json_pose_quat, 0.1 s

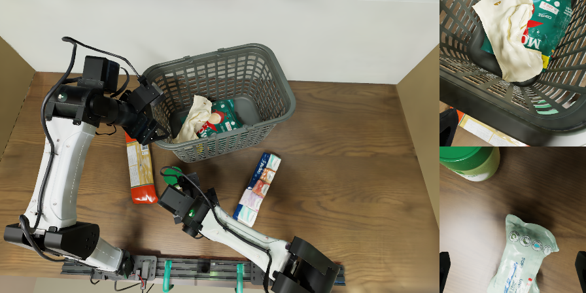R 198 33 102, 33 10 -94, 33 -94 2, 97. L 378 146 302, 32 -38 -87, -73 -69 4, 100. Camera 70 -45 893, 38 1 -93, 4 -100 0
{"right": {"position": [0.198, 0.033, 0.102], "rotation": [0.018, -0.970, -0.169, -0.175], "gripper": 0.097}, "left": {"position": [0.378, 0.146, 0.302], "rotation": [0.118, 0.889, -0.377, 0.231], "gripper": 0.100}}

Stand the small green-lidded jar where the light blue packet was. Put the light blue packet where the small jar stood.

{"right": {"position": [0.192, 0.032, 0.122], "rotation": [0.043, -0.984, -0.104, -0.137], "gripper": 0.096}, "left": {"position": [0.339, 0.161, 0.295], "rotation": [0.154, 0.847, -0.445, 0.248]}}
